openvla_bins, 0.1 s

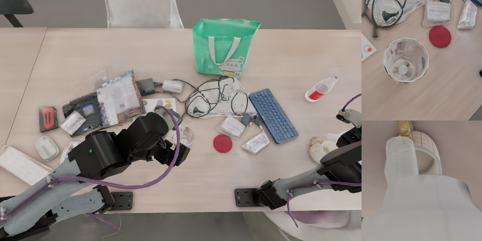R 628 75 707, 9 46 88, 88 -45 15, 90. L -28 56 576, 51 -6 86, 77 48 -42, 93. Camera 850, 1 -38 -93

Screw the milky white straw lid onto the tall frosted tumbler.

107 120 126 144 121 130 218 130 127 126 123 134 122 255
